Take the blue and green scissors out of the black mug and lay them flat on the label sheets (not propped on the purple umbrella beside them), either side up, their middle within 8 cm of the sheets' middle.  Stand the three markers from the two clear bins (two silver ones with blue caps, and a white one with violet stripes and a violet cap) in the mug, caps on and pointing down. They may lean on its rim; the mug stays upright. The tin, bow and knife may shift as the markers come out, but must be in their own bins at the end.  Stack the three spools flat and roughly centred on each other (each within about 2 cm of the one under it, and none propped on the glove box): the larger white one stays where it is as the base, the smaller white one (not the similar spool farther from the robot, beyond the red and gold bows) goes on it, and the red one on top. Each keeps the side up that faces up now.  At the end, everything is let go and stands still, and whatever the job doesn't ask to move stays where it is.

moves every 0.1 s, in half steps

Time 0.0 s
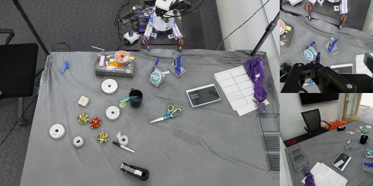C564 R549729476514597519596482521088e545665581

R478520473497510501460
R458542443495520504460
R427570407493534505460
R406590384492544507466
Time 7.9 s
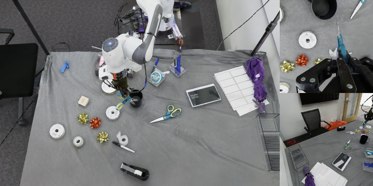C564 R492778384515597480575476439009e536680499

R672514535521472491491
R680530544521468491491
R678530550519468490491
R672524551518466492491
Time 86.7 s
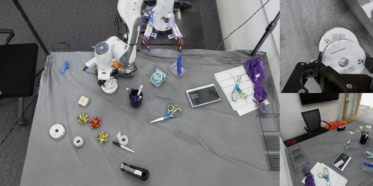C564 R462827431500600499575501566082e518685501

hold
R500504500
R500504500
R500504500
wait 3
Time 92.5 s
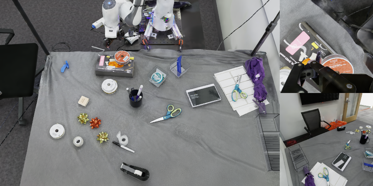C564 R469812492500600500576500565088e533662539

hold
hold
hold
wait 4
R503532495
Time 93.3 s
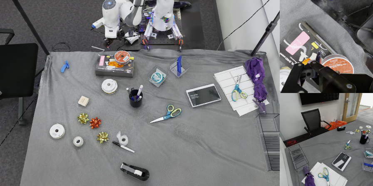C564 R469812491500600500576500565088e532662538

R505560491
R508586489
R512602486
R519584478
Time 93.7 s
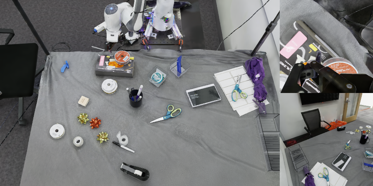C564 R471821490499600500577501564088e528665531

R520558472
R520530463
R519510456
R522500455
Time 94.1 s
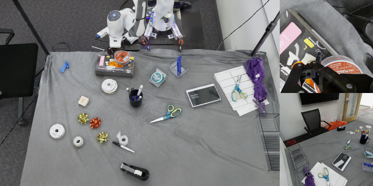C564 R475827487499600501576500565088e525668524

R524498456
R523500462
R521500468
R517500473
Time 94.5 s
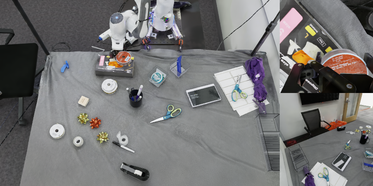C564 R478827482499600501576500566088e527668523

R514502478
R510502481499504497472
R508502486499504497472
R504502488499504497473
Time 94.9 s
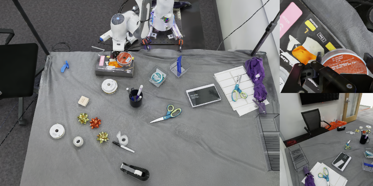C564 R479826480499600501576500565087e527668523

R503502490
R502502492
R502502492
R502502492
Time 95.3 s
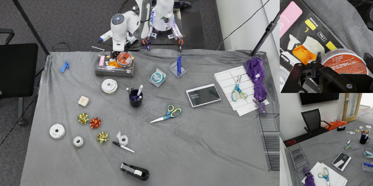C564 R479826480499600500577501564087e527668523

R501502494
hold
hold
hold
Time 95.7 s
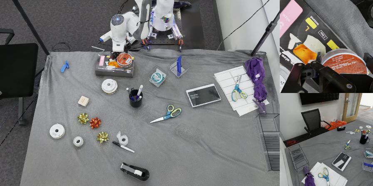C564 R479827479500600500577500563087e527668522

hold
hold
hold
hold
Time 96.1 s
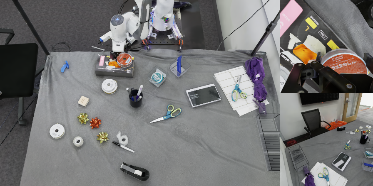C564 R479827479500600501577500564087e527668522

hold
hold
hold
hold
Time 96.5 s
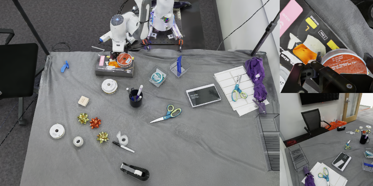C564 R479827479500600501577500564087e527668522

hold
R500476500
R499452497
R483426468499512502490
R467404439499524502490
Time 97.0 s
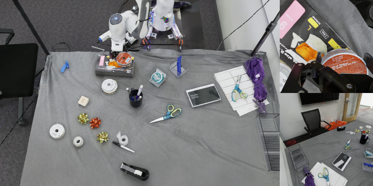C564 R478823477501600501578498562087e528667524

R447424392498542504490
R431454361500552504490
R425496351503554504490
R424532355504554502490
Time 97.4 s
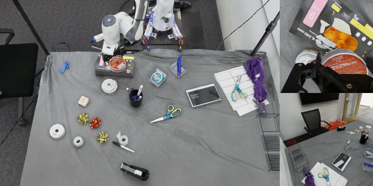C564 R470813459501600498590500543087e529668522

R430552372506548501490
R435560388506542501490
R448550411505534503490
R457538427504526502490
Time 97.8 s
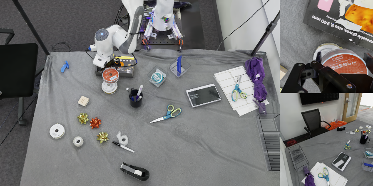C564 R462819444501600499597499526087e523677509

R471522453504518502490
R482510470503512504490
R491502484501508503490
R496500491501506503490
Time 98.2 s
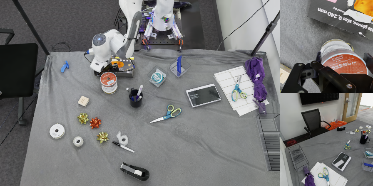C564 R460821440501600499598499522087e521680505

R497498494501506503490
R497498496503506504490
R497500496
hold
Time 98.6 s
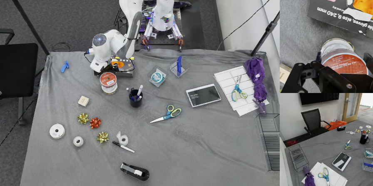C564 R460821439500600500598500519087e522680505

hold
R496502503
R495502504
R496500503
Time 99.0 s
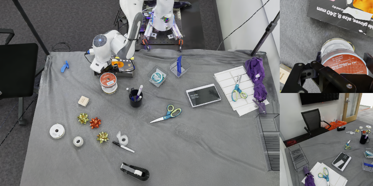C564 R460821439500600500598500519087e522681504

hold
hold
hold
hold
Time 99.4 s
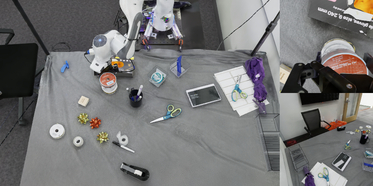C564 R459821439499600500598500519087e522681504

hold
R500520500
R498542499
R498552499
R496558495
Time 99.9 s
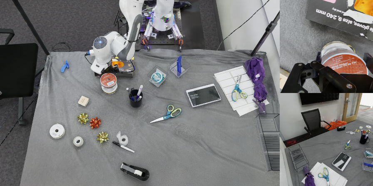C564 R460825441500600502598500519087e522682502

R496544491
R495526488
R495512488494500499490
R495502488492502498490
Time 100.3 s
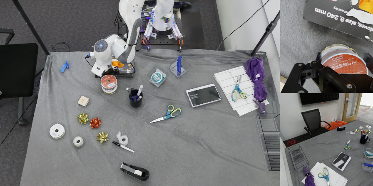C564 R460830441500600503598500520087e520685500

R495500488492502498514
R496500491494502499500
R499502493494500499500
R500502496
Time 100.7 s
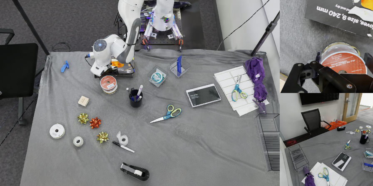C564 R459830439500600501598500518088e519685500

R502502496
hold
hold
R503502504
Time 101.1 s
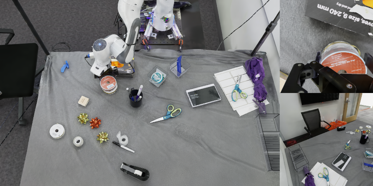C564 R459830439500600500598500519088e519685500

R503502504
R503502504
R503502504
hold
